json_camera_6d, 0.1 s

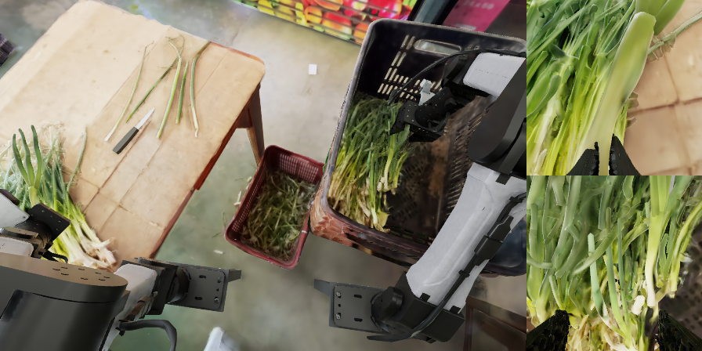R 385 -113 689, -12 31 94, 93 37 -1, 56. L -465 97 530, -48 -13 87, 63 -74 23, 7. Camera 615, -5 -35 -94
{"right": {"position": [0.385, -0.113, 0.689], "rotation": [0.349, -0.877, 0.331, 0.930, 0.368, -0.007], "gripper": 0.056}, "left": {"position": [-0.465, 0.097, 0.530], "rotation": [-0.611, -0.660, -0.437, 0.631, -0.740, 0.233], "gripper": 0.007}}

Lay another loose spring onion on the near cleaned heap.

{"right": {"position": [0.406, -0.118, 0.719], "rotation": [0.306, -0.904, 0.300, 0.940, 0.337, 0.057], "gripper": 0.056}, "left": {"position": [-0.487, 0.121, 0.520], "rotation": [-0.624, -0.644, -0.442, 0.617, -0.754, 0.226], "gripper": 0.000}}
